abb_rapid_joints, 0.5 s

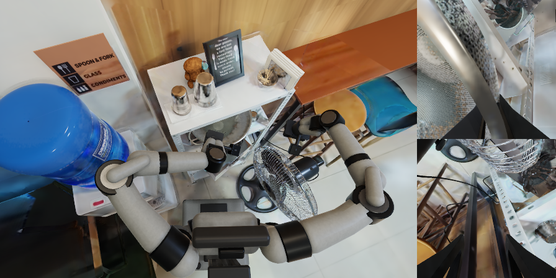R joints -93 69 -88 -85 -36 -58 -38, 391 -328 -198, 16 3 -99, 28 96 8, 42. L joints -102 41 -86 -134 24 67 -43, 344 31 -166, 36 7 -93, -90 28 -33, 11. Camera 36 56 680, 36 -2 -93, -3 -100 1
T_ROB_R: MoveAbsJ [-92.8,68.9,-88.1,-85.3,-35.9,-57.7,-38.1], vmax, fine, tool0;
T_ROB_R: g_MoveTo 41.9;
T_ROB_L: MoveAbsJ [-102.4,41.2,-85.7,-134.1,24.3,67.2,-43.0], vmax, fine, tool0;
T_ROB_L: g_MoveTo 10.8;

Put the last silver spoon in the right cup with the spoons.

T_ROB_R: g_MoveTo 43.2;
T_ROB_L: MoveAbsJ [-103.4,41.0,-86.5,-132.8,26.3,66.5,-41.7], vmax, fine, tool0;
T_ROB_L: g_MoveTo 0.0;
